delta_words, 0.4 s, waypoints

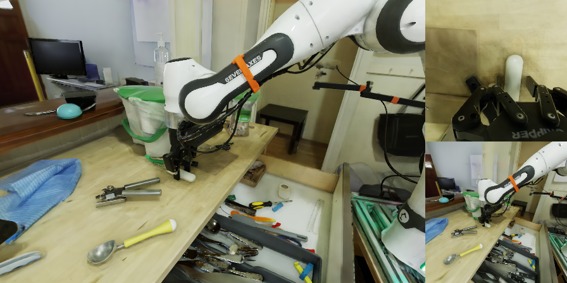R -83 397 572, 0 100 0, -53 0 -85, 52. Camera 413, 2 44 90, 100 -4 0

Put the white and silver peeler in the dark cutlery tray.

R right 0 tipaway 0 close 45
